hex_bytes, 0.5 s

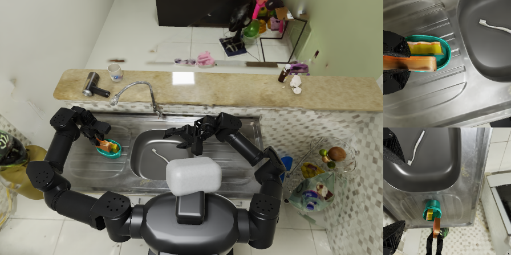R -113 1025 608, -76 65 3, -65 -76 9, 92. L -491 1089 648, 5 100 -1, -37 0 -93, 16. Camera 1349, 0 82 57, 100 0 0

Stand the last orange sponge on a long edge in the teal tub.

8008008008008008000007EB77B99783080A814E57
